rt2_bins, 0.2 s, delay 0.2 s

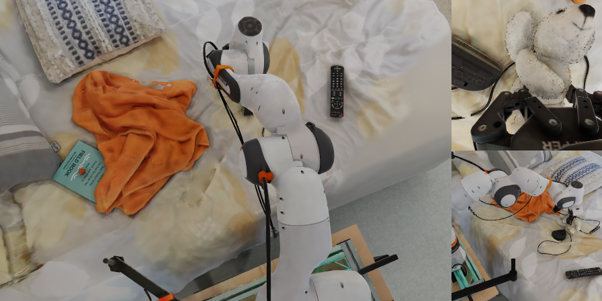R 788 -138 48, 17 6 -98, 93 32 18, 58. Camera 96 172 1396, 29 -12 -95, -37 -93 0

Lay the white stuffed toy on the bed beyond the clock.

0 128 128 128 128 127 128 205
